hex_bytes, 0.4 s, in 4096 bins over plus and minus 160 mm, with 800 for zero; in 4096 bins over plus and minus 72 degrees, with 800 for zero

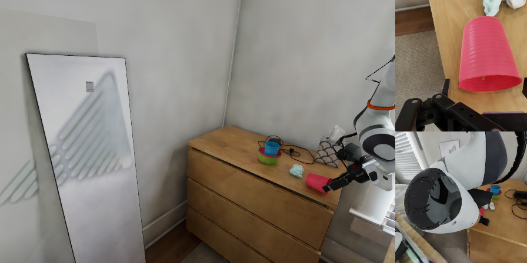R 583 478 696, -35 82 45, 79 1 61, 89. Camera 516, 2 36 93, 100 -7 0

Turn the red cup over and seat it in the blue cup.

802800801800800800000
